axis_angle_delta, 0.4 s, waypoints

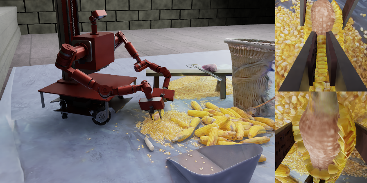R 499 -58 93, 20 33 -92, -98 0 -21, 60. L 502 5 127, 0 -76 -65, -100 -1 2, 9. Camera 947 -1677 904, -32 88 -34, 94 34 0

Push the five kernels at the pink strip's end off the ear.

right position: -0.1 0.2 0.1; rotation: 0.79 -0.23 0.57 0.5; gripper: 1.9
left position: 0.1 -1.3 -0.3; rotation: -0.36 0.93 -0.02 0.3; gripper: 0.8
